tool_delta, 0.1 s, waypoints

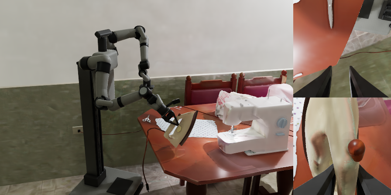R 170 663 1389, 72 66 -21, -2 -27 -96, 26. L 2 693 1898, 0 100 -1, -98 0 20, 25. Camera 818, 0 34 94, 100 0 0

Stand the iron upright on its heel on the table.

R505512492494507506474 L500500500500499500501
